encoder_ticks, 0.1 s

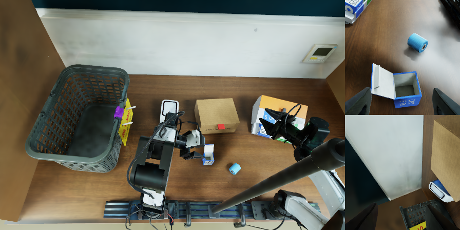R joints -11 56 30 7 -41 96, 326 -196 250, 82 51 -24, -35 12 -93, 48. L joints -12 92 43 -29 61 78, 231 50 112, -8 -88 -46, -100 10 0, 62. Camera -119 211 940, 54 -3 -84, 0 -100 4
1921,2684,2387,2124,1585,3138,48,1909,3094,2534,1719,2746,2938,62

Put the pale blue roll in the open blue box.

1914,2689,2462,1925,1532,2992,53,1909,3094,2534,1719,2746,2938,62
